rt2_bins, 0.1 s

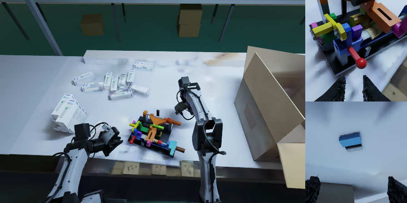R 517 -226 110, 25 -41 -88, 91 41 7, 74. L 272 175 149, 48 -67 -57, -78 -62 7, 22. Camera -53 -8 872, 62 3 -78, 4 -100 -1

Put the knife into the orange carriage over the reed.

0 128 127 125 128 128 128 53 128 128 128 128 128 128 195
